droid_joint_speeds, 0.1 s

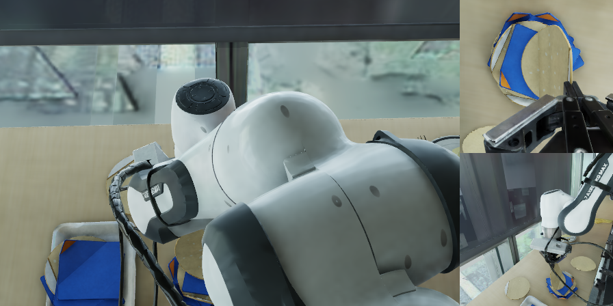R joints 24 37 -2 -116 2 152 97, 548 220 119, -1 1 -100, 97 24 0, 3. Camera -10 190 1211, 53 0 -85, -1 -100 0

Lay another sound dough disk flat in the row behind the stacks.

[0.01, -0.01, 0.00, -0.01, 0.00, 0.01, 0.01, 0.97]
